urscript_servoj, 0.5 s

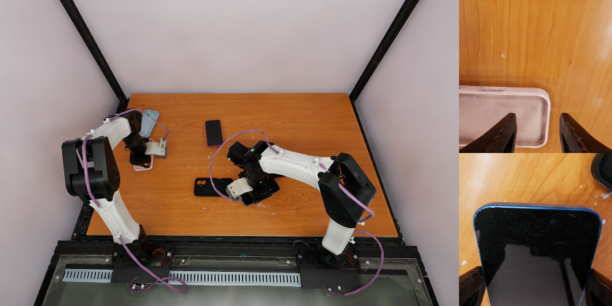R joints 48 104 72 -60 0 -69, 211 -70 61, -2 -2 -100, 89 46 -3, 71. L joints 7 109 76 -57 0 88, 338 352 49, -1 0 -100, -99 -17 1, 31. Camera -115 2 857, 52 2 -85, 1 -100 -2
servoj([0.8378, 1.8184, 1.2553, -1.0400, 0.0085, -1.2106]) # right
rq_move(50) # right
servoj([0.1215, 1.9042, 1.3240, -1.0030, -0.0056, 1.5350]) # left
rq_move(164) # left

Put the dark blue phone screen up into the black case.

servoj([0.9608, 2.3139, 2.0110, -1.2974, 0.0017, -0.6342]) # right
rq_move(83) # right
rq_move(168) # left
